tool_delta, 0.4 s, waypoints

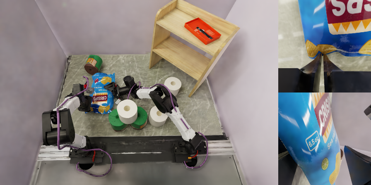R -198 922 553, -95 26 -16, -25 -97 -5, 85. L -319 946 414, 3 94 33, 99 1 -12, 6. Camera 976, 2 86 51, 100 -2 0

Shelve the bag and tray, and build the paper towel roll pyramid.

R494509526502497502501 L500500500500500500499
